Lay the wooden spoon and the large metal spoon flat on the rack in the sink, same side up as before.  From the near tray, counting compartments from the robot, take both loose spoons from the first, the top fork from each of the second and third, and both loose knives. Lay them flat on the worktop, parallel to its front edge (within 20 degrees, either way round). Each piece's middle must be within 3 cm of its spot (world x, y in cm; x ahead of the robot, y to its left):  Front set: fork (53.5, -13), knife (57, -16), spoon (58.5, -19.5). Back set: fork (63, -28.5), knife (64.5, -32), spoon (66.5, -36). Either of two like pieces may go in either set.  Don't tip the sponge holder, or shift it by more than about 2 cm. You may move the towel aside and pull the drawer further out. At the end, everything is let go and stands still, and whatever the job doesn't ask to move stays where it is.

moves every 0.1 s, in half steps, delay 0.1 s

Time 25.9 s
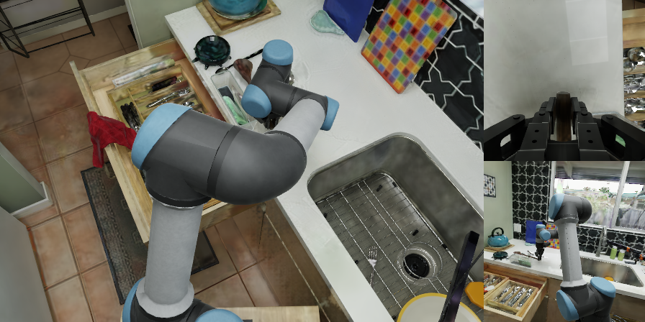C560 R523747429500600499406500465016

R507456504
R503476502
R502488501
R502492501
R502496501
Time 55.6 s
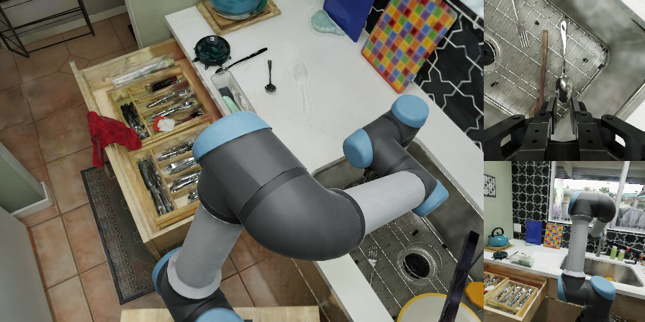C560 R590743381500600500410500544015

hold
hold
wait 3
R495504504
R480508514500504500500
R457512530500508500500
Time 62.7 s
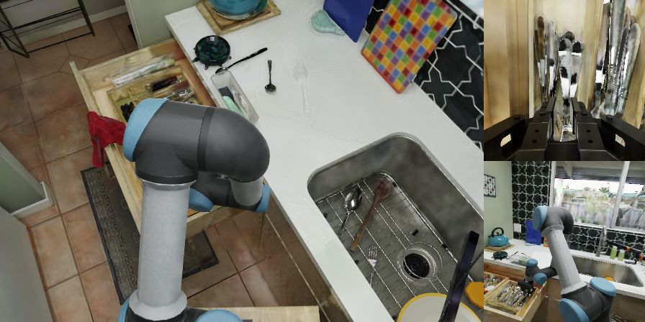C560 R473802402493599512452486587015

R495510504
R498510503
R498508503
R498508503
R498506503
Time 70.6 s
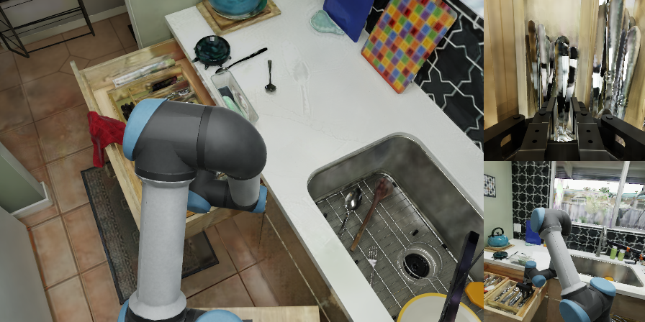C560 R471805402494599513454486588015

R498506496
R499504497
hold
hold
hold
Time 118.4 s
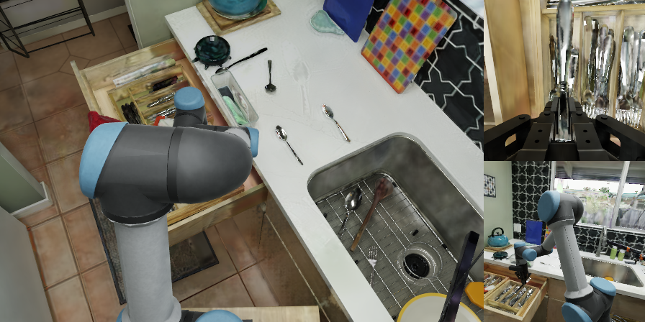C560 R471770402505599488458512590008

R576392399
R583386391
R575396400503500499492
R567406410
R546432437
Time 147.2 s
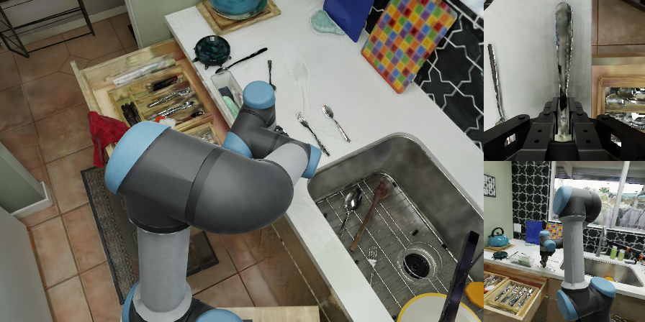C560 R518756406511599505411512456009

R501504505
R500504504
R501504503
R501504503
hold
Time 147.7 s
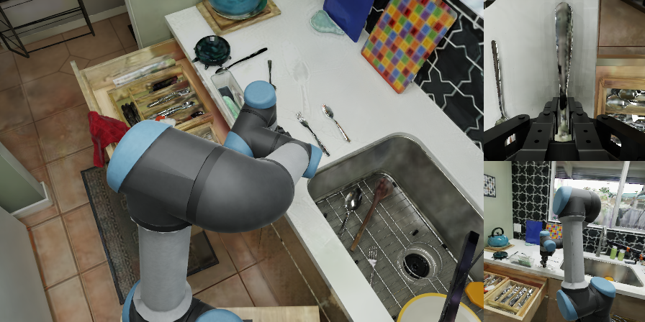C560 R519756407511599505412512455009

hold
R500512500
R500524500
R500522500
R498518499
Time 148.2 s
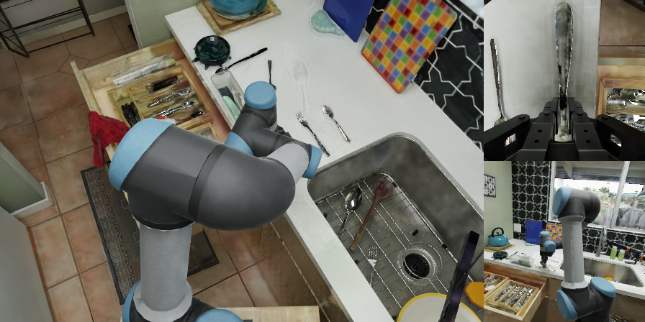C560 R519757407511599506412512455009

R499512497
R498506496
R498504496500500500514
R498502496500500500511
R498502496500500500511
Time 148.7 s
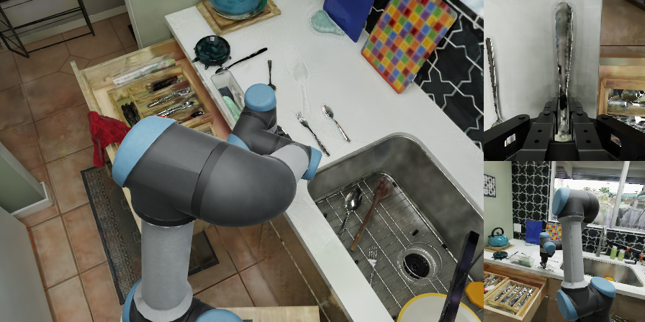C560 R519759407511599506412512455009

R499500497500500500511
R498498499500500500507
hold
hold
hold
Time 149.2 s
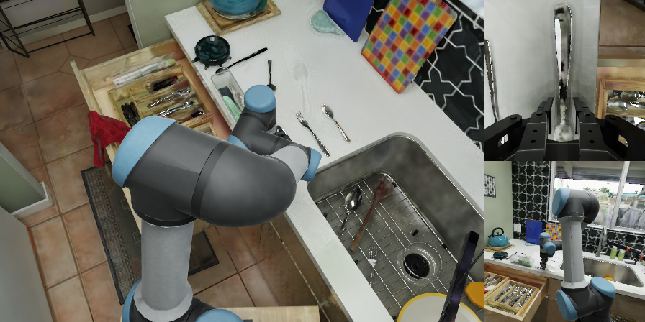C560 R519759407511599506412512455020

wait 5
R502486501
R502472501
R502440501
R502410501
R502384501500500500480
R500366500500500500480
R500394500500500500480
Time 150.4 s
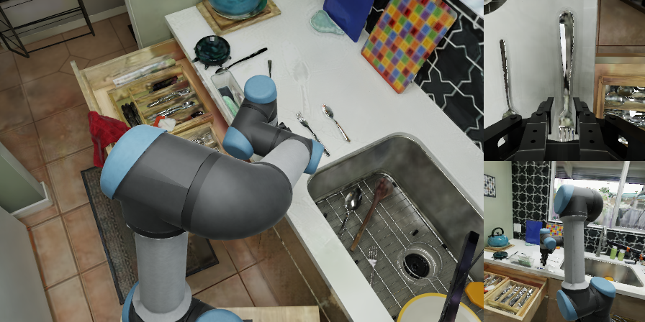C560 R519749407511599506412512455020

R501426498
R501458498500500500490
R501480498
R500490500
R502496501
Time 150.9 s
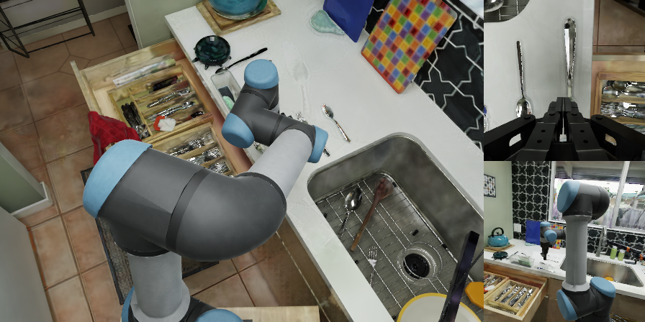C560 R519738407511599506412512455001

hold
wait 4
R483514506
R430546524500500504499
R351594544499500506499
R260648553498500511499
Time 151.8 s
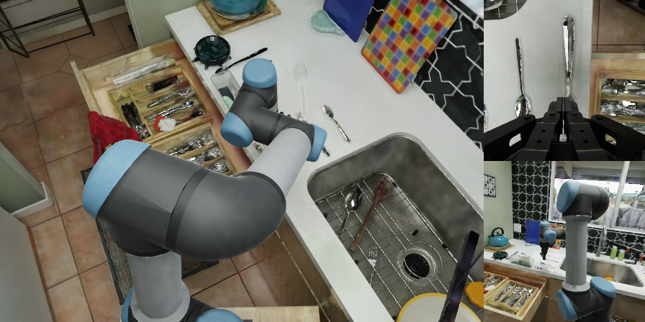C560 R515740409510599506412512455001

R285632543497500510499
R224666528496500511499
R288626512497500510499
R233660489495500509499
R294622483496500507499
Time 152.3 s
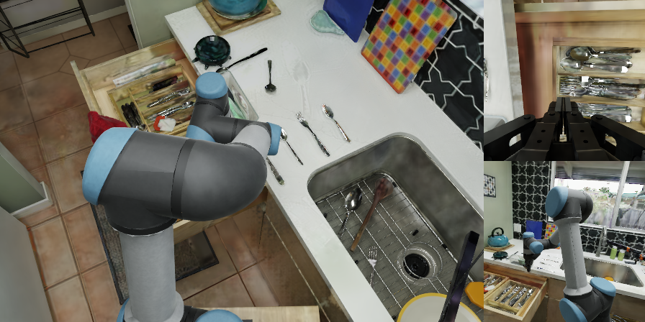C560 R479761415505600505411506455001

R248654456493500508499
R307618458494500506499
R278638432494500506499
R335604442495500504499
R329610427495500504499
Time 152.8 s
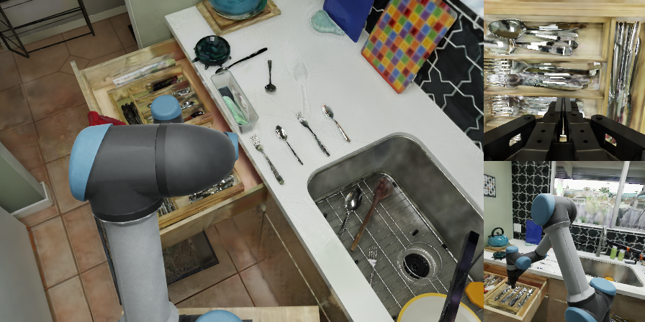C560 R449779410502600502411503455001

R360594431494500503499
R397572446
R433548460
R463528476
R480516486
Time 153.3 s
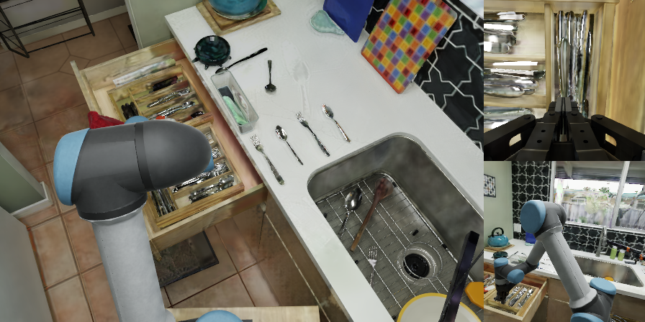C560 R430791402500600500411500455001

R491510492
R494508494
R498506496
R499504497
hold
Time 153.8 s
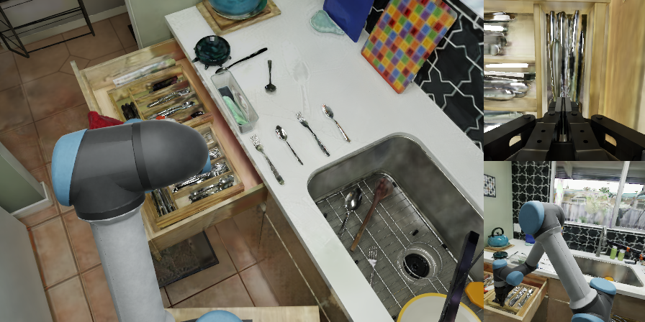C560 R429792401500600500411500455001

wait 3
R505526484495500509499
R508574451486500527499
R508594435483500536499
R508582442486500531499
R506556459490500522499
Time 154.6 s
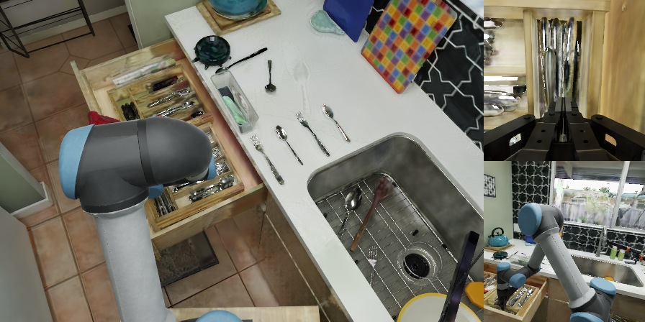C560 R429799397492600495411491455001

R504532477495500513499
R503516488497500505499
R503508495
R502504497
hold
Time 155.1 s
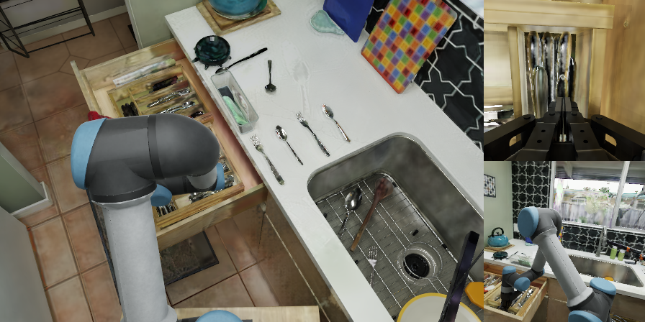C560 R429805392485599492412483455001

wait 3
R500500500
R500502500
R499504502
R500506500
R499506502
R499504502
hold
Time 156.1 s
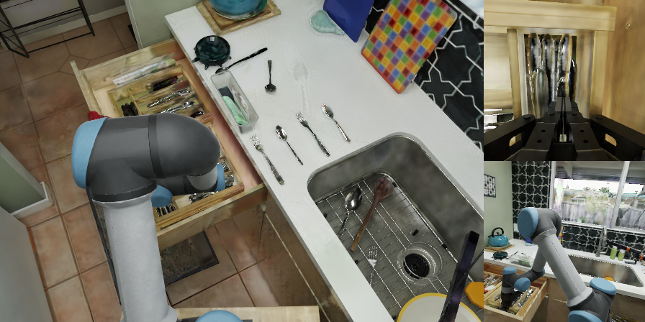C560 R430805392485599492412483455001

hold
hold
hold
hold
hold
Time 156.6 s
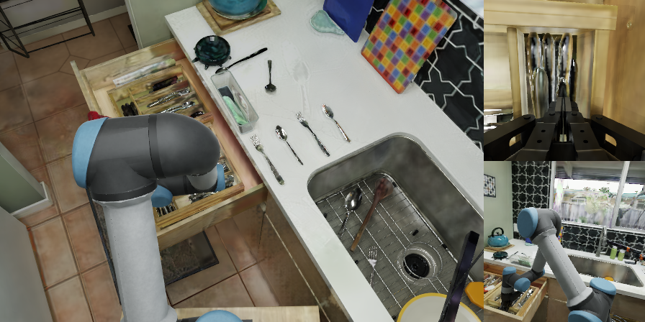C560 R430806392485599492412483455001

R500502500
hold
hold
hold
hold
hold
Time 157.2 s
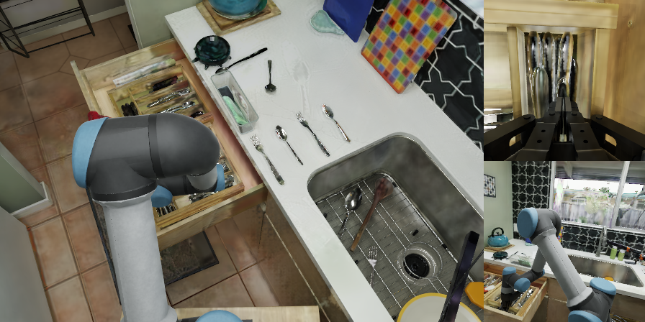C560 R429806392485599492412483455001

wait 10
R500502500
hold
hold
hold
hold
hold
hold
hold
R505502496
R510500492501500498499
R516500489
R521500484502500497499
R520502486
R520502486500500496499
R520502486500500496499
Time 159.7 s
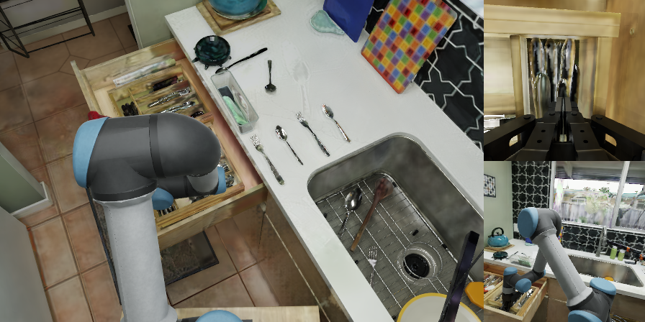C560 R431806391486599493412484455001

R519502488
R520502486500500496499
R517502487
R517502487500500496499
R517502487
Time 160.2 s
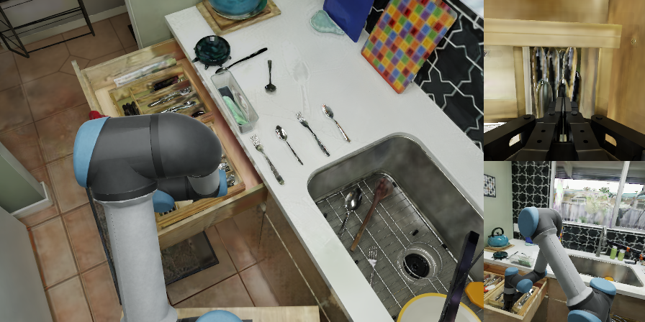C560 R433806390487599494412486455001

R513500489
R512500491
R509502493
R508502495
R505500496
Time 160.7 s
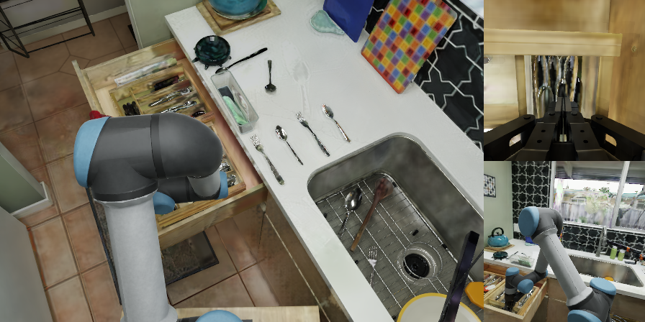C560 R434806389488599494412487455001

R505500496
R505500496
R505496496
R504492498
R504490498501500494499
R504488498504500489499
R503486499508500486499
R500484500510500483499
R499484502510500483514
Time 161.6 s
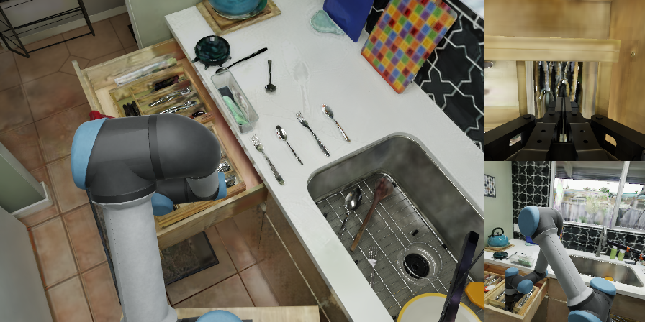C560 R435805388493600496411492455001

R498482503510500483512
R497484505508500486512
R497488505506500490512
R499490506506500494500
R499492506
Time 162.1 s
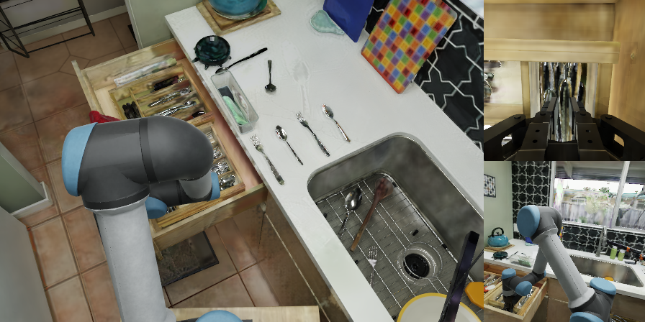C560 R435804388501600499411500454013

R499492506
R499492506
R498492503
R498494503
R499496502
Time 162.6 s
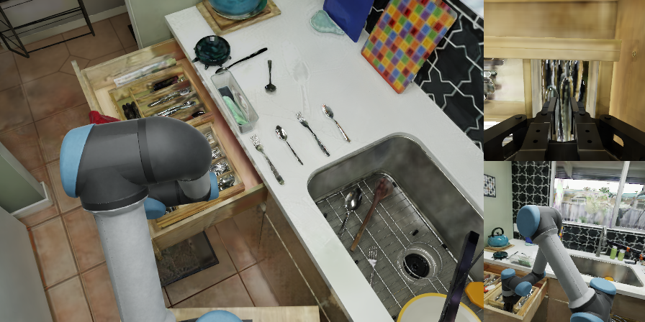C560 R435804388501600500411501454013

hold
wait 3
R511506481494500506500
R527510446490500517500
R533510429486500524500
R528508437490500522500
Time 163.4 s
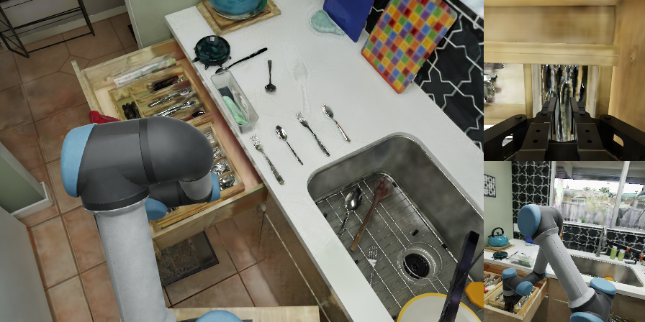C560 R437804385498600498411497454013

R519504456493500517500
R510502476497500510500
R504500489
R502500497
hold
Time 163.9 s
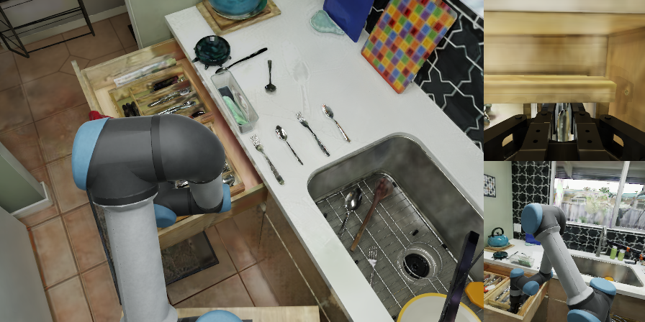C560 R439804379491599495411490455013

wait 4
R500502500
R500504500
R500506500
R498506499
R498508499
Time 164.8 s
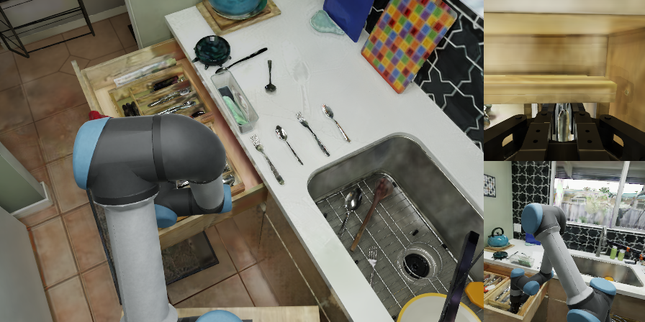C560 R439804380490599495412489455013

R499510497
R499510497
R499510497
R499510497
R499508497
